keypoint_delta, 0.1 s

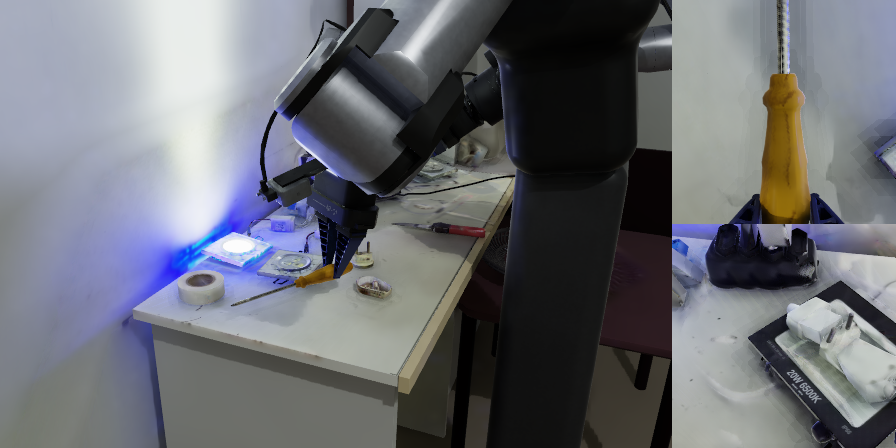R 133 345 1164, -79 59 19, 24 1 97, 103. L -6 393 792, -19 98 -9, -53 -3 85, 23. Camera 444, 0 38 92, 100 0 0

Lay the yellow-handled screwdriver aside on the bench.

L500500500512500481487499520
